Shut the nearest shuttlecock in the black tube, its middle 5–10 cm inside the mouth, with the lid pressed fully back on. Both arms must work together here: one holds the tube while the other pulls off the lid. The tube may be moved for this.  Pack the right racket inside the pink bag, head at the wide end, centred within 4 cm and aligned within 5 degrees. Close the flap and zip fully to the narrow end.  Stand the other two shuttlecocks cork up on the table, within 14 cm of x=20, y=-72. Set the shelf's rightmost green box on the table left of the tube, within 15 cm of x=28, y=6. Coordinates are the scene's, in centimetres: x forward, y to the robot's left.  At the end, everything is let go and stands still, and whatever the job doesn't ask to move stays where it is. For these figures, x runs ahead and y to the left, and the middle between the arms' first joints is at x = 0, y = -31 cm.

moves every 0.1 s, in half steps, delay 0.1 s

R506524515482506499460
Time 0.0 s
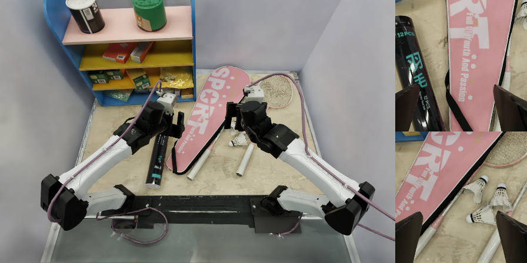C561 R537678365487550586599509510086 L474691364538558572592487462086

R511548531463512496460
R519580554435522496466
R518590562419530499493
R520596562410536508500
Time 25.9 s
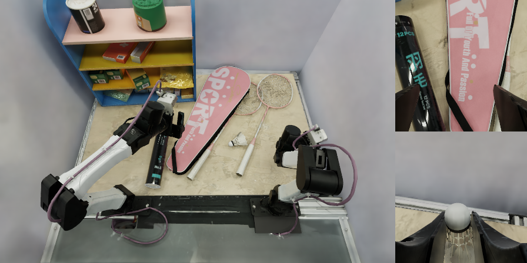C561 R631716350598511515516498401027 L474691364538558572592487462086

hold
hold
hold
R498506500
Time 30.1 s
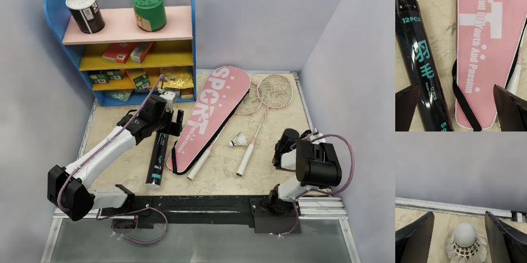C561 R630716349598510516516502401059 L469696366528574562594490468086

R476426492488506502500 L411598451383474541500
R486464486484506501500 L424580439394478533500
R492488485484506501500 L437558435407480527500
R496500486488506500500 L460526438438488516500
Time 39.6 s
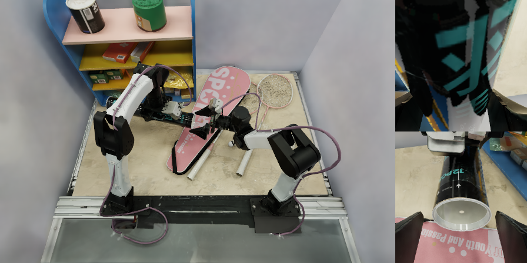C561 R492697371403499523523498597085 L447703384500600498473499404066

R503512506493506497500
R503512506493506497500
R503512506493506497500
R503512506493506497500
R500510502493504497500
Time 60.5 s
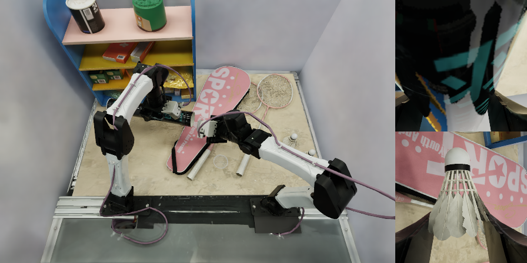C561 R516700367443558559514436576055 L446703384500600498474498403066

hold
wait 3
R482492503497498496500
R462484506497500492500
R447476512496500490500
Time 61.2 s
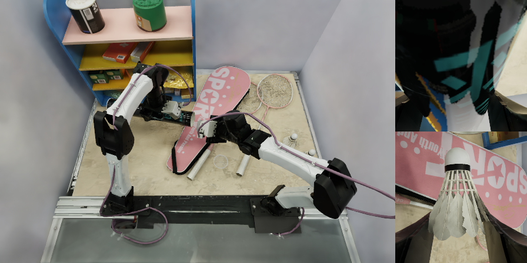C561 R514701367443559558512437576055 L446703384500600498474498403066

R442464519499502492500
R452468520499504494500
R464478518499506494500
R466490516497506494500
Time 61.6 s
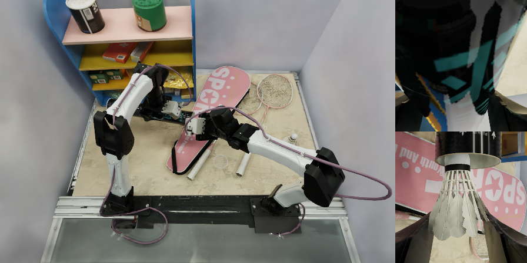C561 R505698369444560557509436576055 L446703384500600498474498403066

R470494513497506496500
R478490512
R482488511
R482484513
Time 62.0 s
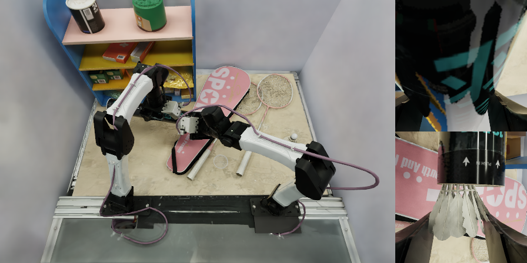C561 R501700370446562556508437577055 L446703384500600498474498403066

R478482514
R482482511
R483484511
R483482511
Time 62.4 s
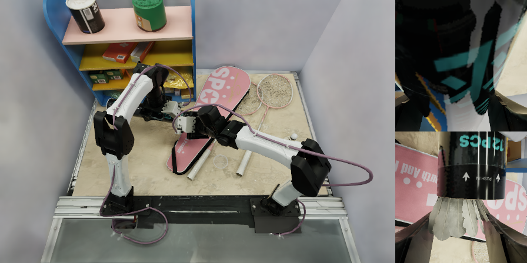C561 R498700371446563557508437577055 L446703384500600498474498403066

R480484513
R480484511
R485484508
R489484506
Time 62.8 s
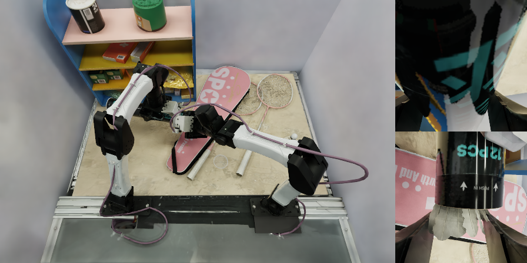C561 R496700372447563557508437577055 L446703384500600498474498403066

R491482506
R491482506
R491482506501500504531
R491482506501500504531
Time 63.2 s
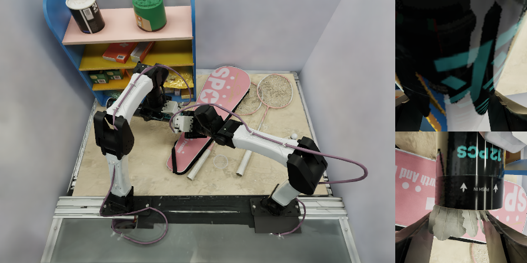C561 R496700372447563557509437577060 L446703384500600498474498403066

R493484505500500502525
R496490503
hold
R504506497
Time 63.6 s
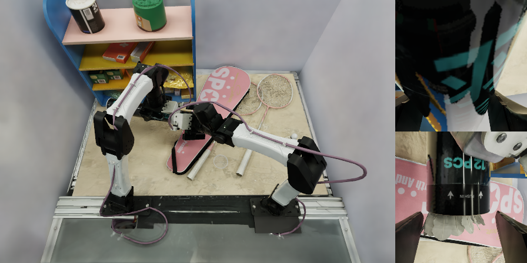C561 R495697373446561558510436576085 L446703384500600498474498403066

R504508497
R504506497
hold
hold
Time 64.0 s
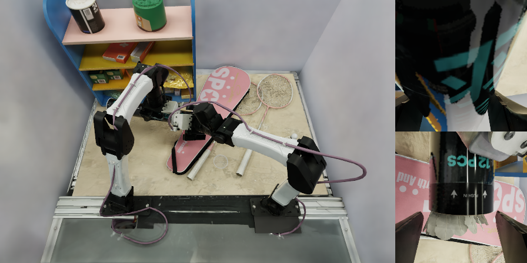C561 R495698373447562557509437577085 L446703384500600498474498403066

hold
R523500494
R547502489
R566504483499502506460
R578500480498504511460
R555488487488514536460
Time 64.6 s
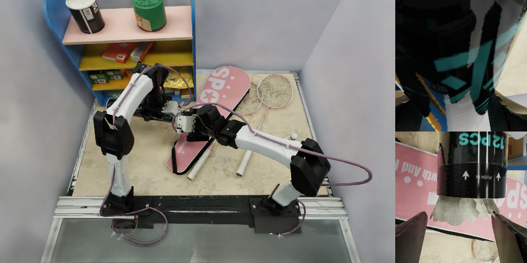C561 R501700371448564557510438578061 L446703384500600498474498403066

R525482494475522561460
R501486496461530583460
R489488496449534597472
R485482492440536605500
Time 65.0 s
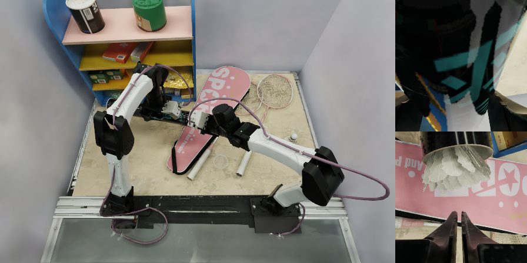C561 R507701370440557556537458583000 L446703384500600498474498403066

R478472491436534609500
R476464490430530610500
R476460488426524611500
R478458487420518606500
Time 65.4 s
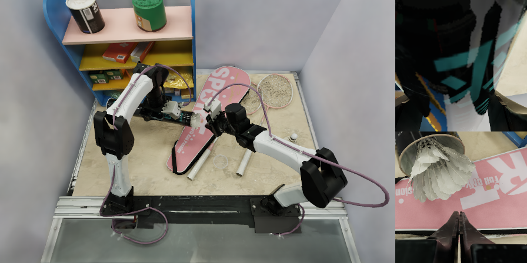C561 R506702369429546553561503579000 L446703384500600498474498403066

R479460485417512602500
R479466483410504597500
R481478481403498592500
R484482478398490585500
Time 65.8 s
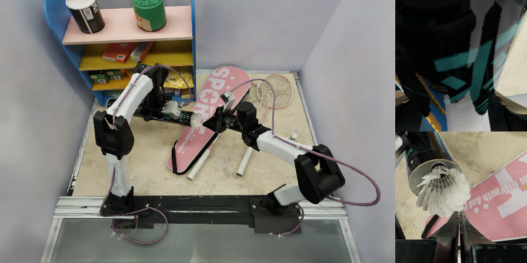C561 R504699369416528546552566554000 L446703384500600498474498403066

R486476476397484579500
R490470473398476573500
R493470471397470567500
R498470472411468555500
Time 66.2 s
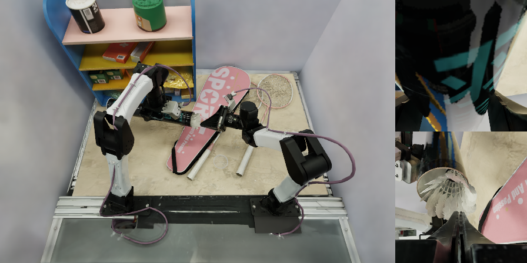C561 R501699368406516531521597511000 L446703384500600498474498403066

R500466476428470544500
R503460481458476531500
R504456487483484521500
R505464493498492512500
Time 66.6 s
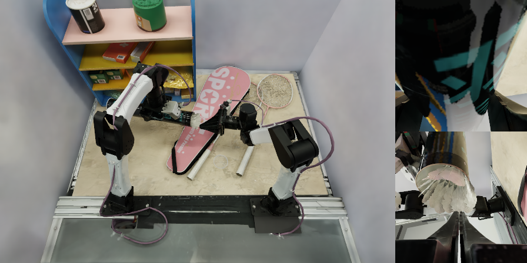C561 R500698366402509518505598480000 L446703384500600498474498403066

R506474497505496507500
R506482501507498505500
R506484501509498505500
R506486501509498503500
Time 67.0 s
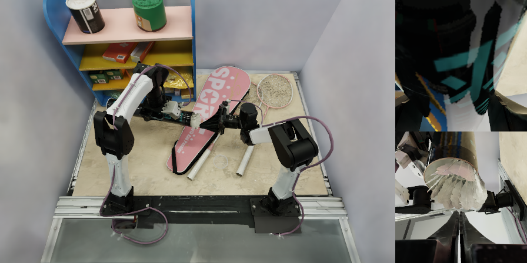C561 R501696365401506515502597478000 L446703384500600498474498403066

R504492501506500501500
R502496502
hold
hold
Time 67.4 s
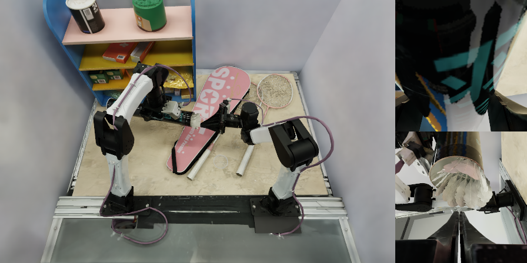C561 R501695366401505515502598479000 L446703384500600498474498403066

R483502507
R466504514501500496500
R452504516
R444516515497500492500
R443532511491502491500
R444538515489506492500
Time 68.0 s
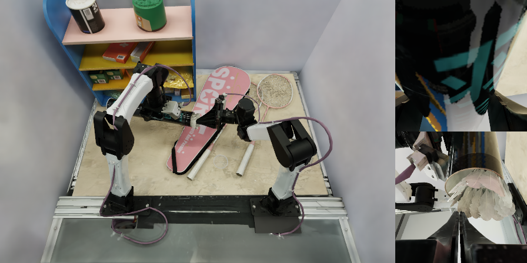C561 R495691367401503512501599484000 L446703384500600498474498403066

R446538519489508492500
R444534519491508493500
R444530517491506493500
R440528516493504495500
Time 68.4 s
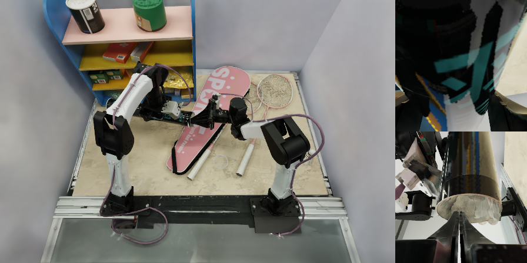C561 R488693369401504513502599484000 L446703384500600498474498404066

R457528511491504493500
R473528508491504493500
R500524502491506493500
R520520497493506495500
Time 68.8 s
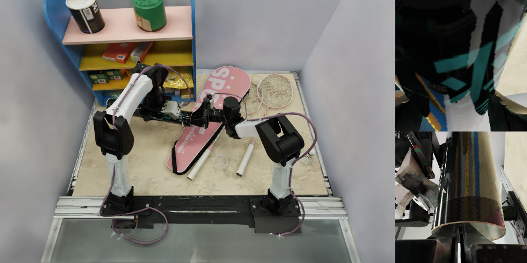C561 R484693370401504512502599483000 L446703384500600498474498403066

R534520495493506495500
R545520489493504495500
R539512488495504497500
R524502486
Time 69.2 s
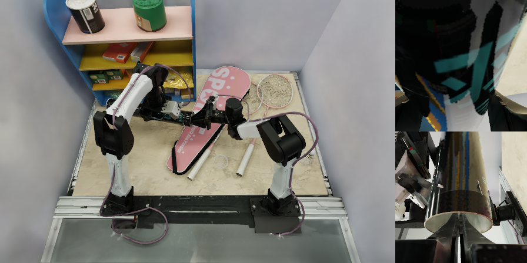C561 R488696371401507516503598480000 L446703384500600498474498403066

R504500477
R495502470
R496504472
R496504474
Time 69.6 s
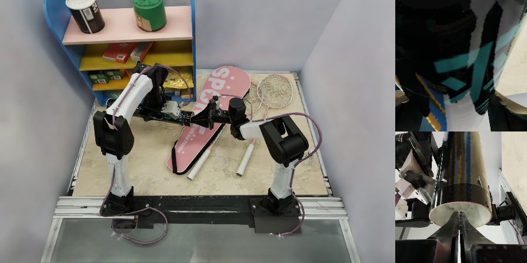C561 R489695370401506516503598480000 L446703384500600498474498403066

R487504482
R478506487
R468506491
R463506496
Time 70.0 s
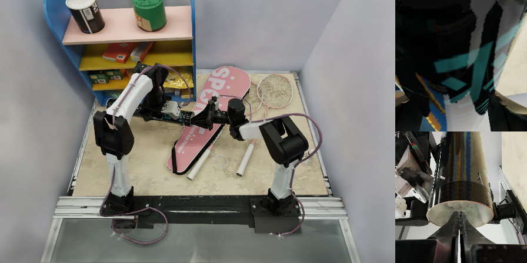C561 R488695368401506514503598480000 L446703384500600498474498403066

R458508505
R457514509
R464520506495502497500
R476522502493502495500
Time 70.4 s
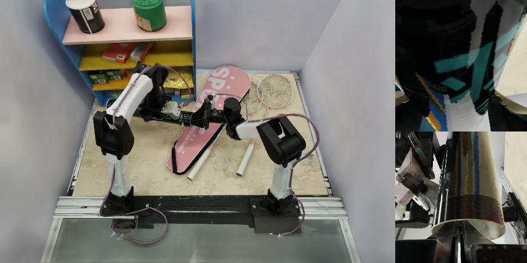C561 R484693369401505514502598483000 L446703383500600497474497404066

R482518501493502495500
R484518501493502497500
R484518499493502497500
R484516499495502497500
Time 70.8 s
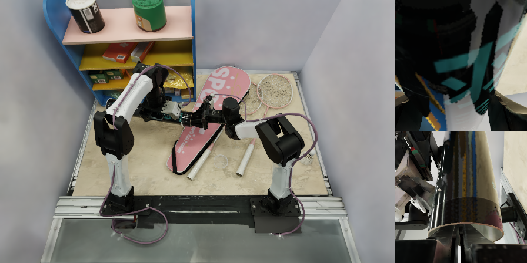C561 R483694370401505514503598482000 L446703383500600498474498403066

R502514498495502497500
R522508497
R540504496
R554504494
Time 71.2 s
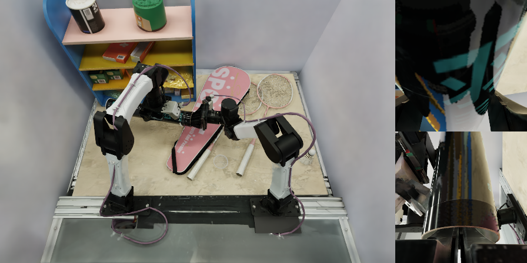C561 R482695370401506515503598481000 L446703384499600498475498403066

R563504490
R566498483
R559488478
R547486474502494502500
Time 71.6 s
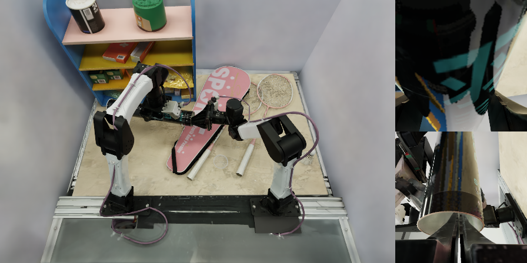C561 R488697371402508517504598478000 L447703384501600498475498403066

R541488475504494501500
R539494476
R541494477
R541492477
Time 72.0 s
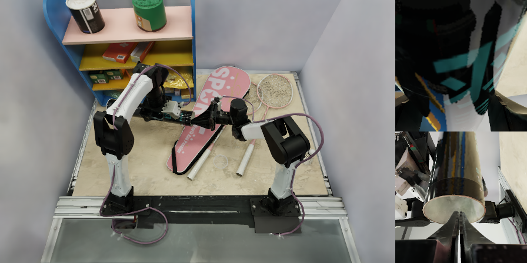C561 R492696370402508516504597478000 L447703384501600498475498403066

R541490477
R537492478
R531494479
R525496480
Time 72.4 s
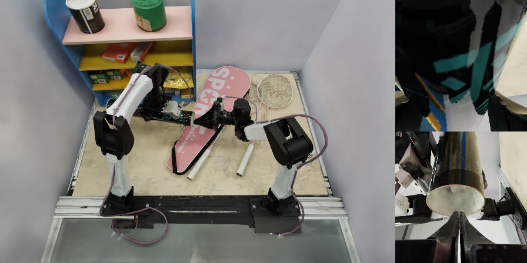C561 R495695369402507516504597478000 L447703384501600498474498403066

R521496480
R521496480
R522496482
R518494485
